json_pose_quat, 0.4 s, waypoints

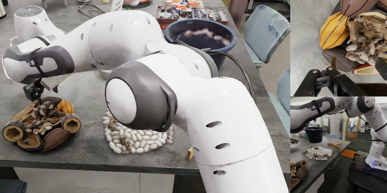R 578 541 112, 14 13 -98, -84 54 -5, 71. Camera -124 199 717, 76 -1 -65, 0 -100 1
{"arm": {"position": [0.578, 0.541, 0.112], "rotation": [0.091, -0.482, 0.871, 0.022], "gripper": 0.071}}

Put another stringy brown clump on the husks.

{"arm": {"position": [0.594, 0.369, 0.132], "rotation": [0.009, -0.374, 0.926, 0.049], "gripper": 0.067}}
